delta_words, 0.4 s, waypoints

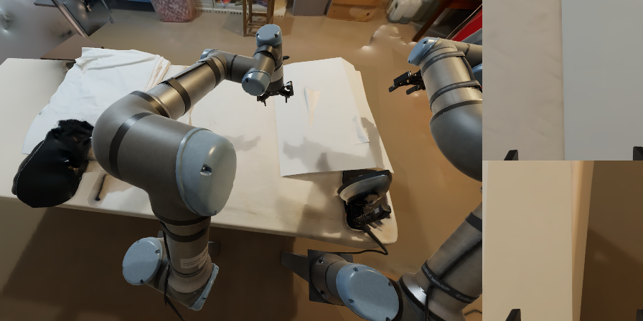R 677 624 617, -19 96 21, 98 20 -2, 88. L 126 618 569, 20 98 8, 98 -20 -2, 88. Camera 769, -4 91 42, 100 5 0

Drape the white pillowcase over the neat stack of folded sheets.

done
